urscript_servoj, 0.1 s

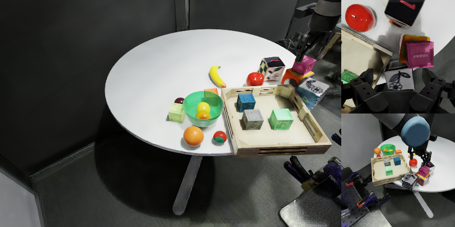R joints -211 -71 113 -132 -90 -33, 524 -158 174, 0 0 -100, 3 -100 0, 85. Camera 142 553 587, 65 -26 -71, -44 -89 -8
servoj([-3.6817, -1.2387, 1.9686, -2.2990, -1.5698, -0.5715])
rq_move(1)

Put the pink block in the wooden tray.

servoj([-3.7335, -1.1747, 1.8480, -2.2424, -1.5701, -0.7235])
rq_move(0)
